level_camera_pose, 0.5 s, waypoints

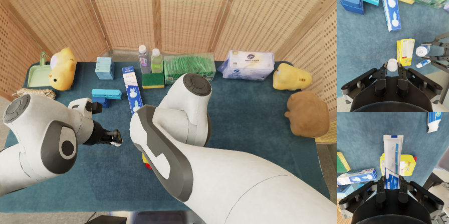R -36 675 188, -31 95 -5, 7 -3 -100, 38. L -187 655 139, 34 94 0, 94 -34 5, 29. Camera 831, 1 93 35, 100 -1 0
R491669297469595495507497400038 L453664285534594500594466505029

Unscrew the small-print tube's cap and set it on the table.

R483675298489599499508500400000 L444682280512599500599488503000
